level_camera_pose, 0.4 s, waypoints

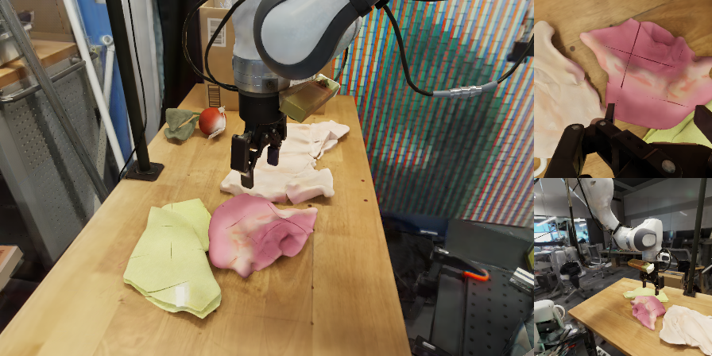R 2 367 544, 2 100 -4, -49 -3 -87, 84. Camera 496, 2 56 83, 100 -4 0
R500592386502600496451497413084

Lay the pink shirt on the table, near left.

R502591382500600499449500414085
